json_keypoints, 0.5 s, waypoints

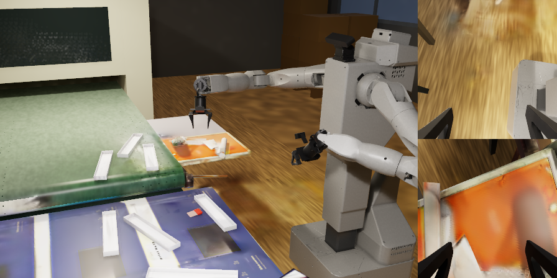R 709 -286 220, 8 26 -96, 94 -33 -1, 72. L 350 100 135, 10 -67 -73, -99 -16 2, 72. Base. Camera 1337 1772 936, -29 -89 -34, -95 31 0
{"right": {"points": [700.0, -316.6, 335.6, 666.0, -270.7, 220.6, 752.6, -300.7, 219.5]}, "left": {"points": [338.4, 180.6, 222.9, 304.6, 92.3, 135.9, 395.3, 107.2, 134.1]}, "base": [0.0, 0.0, 0.000]}

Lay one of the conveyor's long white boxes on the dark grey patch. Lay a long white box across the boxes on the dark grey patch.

{"right": {"points": [746.9, -309.8, 358.8, 702.6, -294.5, 239.0, 792.3, -316.9, 238.7]}, "left": {"points": [341.2, 173.4, 228.7, 305.1, 87.8, 139.7, 397.1, 99.7, 139.3]}}
